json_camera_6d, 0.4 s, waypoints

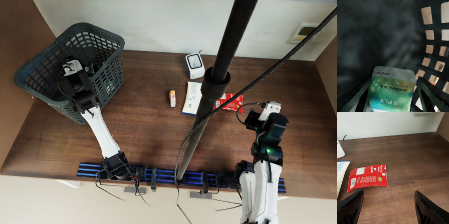R 378 4 826, 26 -54 80, 96 26 -14, 64. L -323 -154 1069, 55 8 83, 69 -61 -39, 63. Camera 913, 1 -50 -87
{"right": {"position": [0.378, 0.004, 0.826], "rotation": [0.131, -0.800, -0.586, 0.956, 0.259, -0.139], "gripper": 0.064}, "left": {"position": [-0.323, -0.154, 1.069], "rotation": [-0.475, -0.789, 0.390, 0.688, -0.609, -0.394], "gripper": 0.063}}

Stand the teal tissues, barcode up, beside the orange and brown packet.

{"right": {"position": [0.377, 0.004, 0.826], "rotation": [0.131, -0.799, -0.586, 0.956, 0.259, -0.139], "gripper": 0.065}, "left": {"position": [-0.316, -0.153, 1.070], "rotation": [-0.451, -0.793, 0.410, 0.699, -0.599, -0.390], "gripper": 0.064}}
